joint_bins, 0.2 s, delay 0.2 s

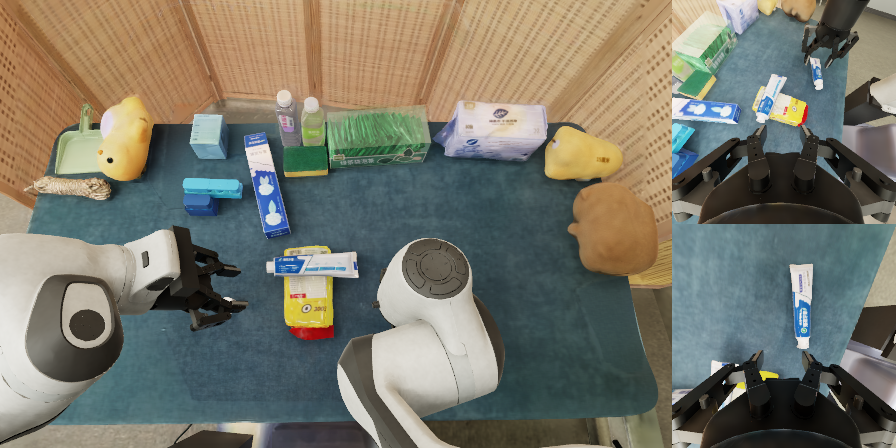R joints 26 -9 -7 -158 -3 148 49, 361 -124 125, -2 -2 -100, -95 -31 2, 61. L joints -29 -27 30 -164 -38 145 49, 371 156 200, 15 -57 -81, -91 -40 11, 52. Camera 263 -20 831, 35 2 -93, 8 -100 1

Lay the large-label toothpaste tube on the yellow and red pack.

126 125 126 125 126 129 124 182 125 128 131 130 128 124 136 159
